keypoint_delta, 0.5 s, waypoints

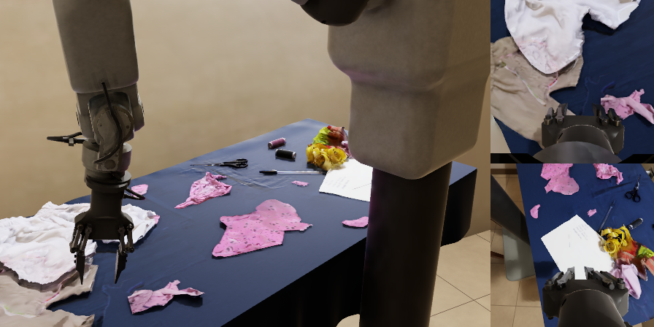R 370 474 1420, -33 93 -19, -50 0 87, 23. L -244 571 866, -16 99 -5, 94 17 30, 55. Camera 625, 0 39 92, 100 0 0

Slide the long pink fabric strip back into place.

R500500500498500504503500496 L560505519445503481447463483
